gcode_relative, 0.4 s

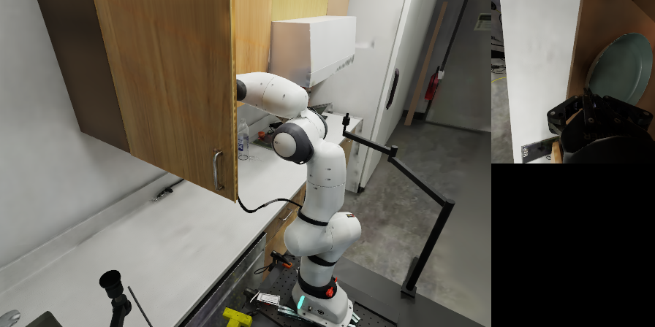R 676 -27 731, 40 7 -92, 90 18 40, 3. Camera -177 670 1145, 50 -70 -51, -81 -58 0

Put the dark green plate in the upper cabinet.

G91 G1 X-0.3 Y-0.6 Z-0.3 A0.0 B0.0 C0.0 S0.0
